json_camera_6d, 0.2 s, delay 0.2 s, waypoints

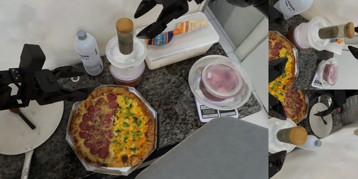R 6 -196 583, -73 33 59, -8 -91 42, 76. L -150 -27 601, 65 -14 74, 56 75 -35, 62. Camera 754, 0 -41 -91
{"right": {"position": [0.006, -0.196, 0.583], "rotation": [-0.674, -0.259, -0.692, -0.078, -0.906, 0.415], "gripper": 0.076}, "left": {"position": [-0.150, -0.027, 0.601], "rotation": [0.506, -0.647, -0.570, 0.564, 0.749, -0.349], "gripper": 0.062}}

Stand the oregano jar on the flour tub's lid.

{"right": {"position": [0.028, -0.206, 0.566], "rotation": [-0.672, -0.253, -0.696, -0.073, -0.913, 0.402], "gripper": 0.076}, "left": {"position": [-0.149, -0.027, 0.602], "rotation": [0.507, -0.644, -0.573, 0.563, 0.751, -0.346], "gripper": 0.061}}
